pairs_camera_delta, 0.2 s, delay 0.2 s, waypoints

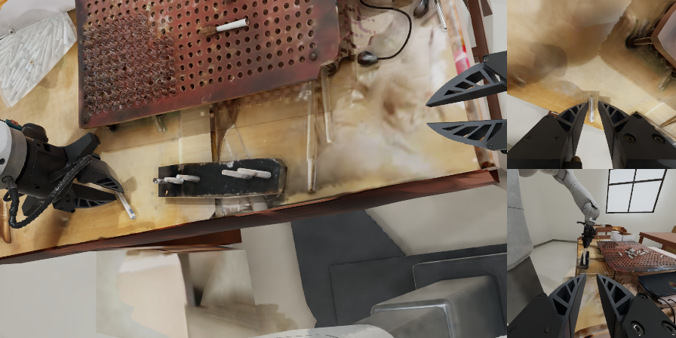R 171 -49 559, -77 8 64, -1 -99 11, 17. L -199 32 885, 59 26 77, 69 -66 -31, 26. Camera 709, -47 -8 -88

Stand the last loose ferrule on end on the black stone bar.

R: position x=+0 y=+0 z=+0 rotation rx=-0.1 ry=+0.1 rz=-0.2 grip=+1 | L: position x=+2 y=+0 z=+5 rotation rx=+0.0 ry=-0.8 rz=-0.2 grip=-26
